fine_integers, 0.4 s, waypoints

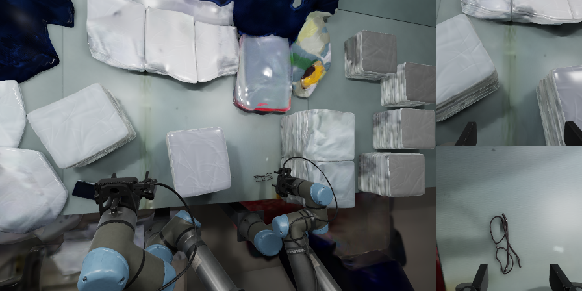R 286 -331 149, 6 8 -99, 99 -15 4, 64. L 373 311 434, 47 0 -88, 1 -100 1, 88. Camera 453 196 1081, 1 -23 -97, -1 -97 23
28594,-33143,14902,-23572,-20325,-1526,6366,37271,31098,43353,30464,224,7541,8760

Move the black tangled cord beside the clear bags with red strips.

26764,-33041,8526,-20855,-23422,-27,6401,37271,31098,43354,30464,224,7541,8760
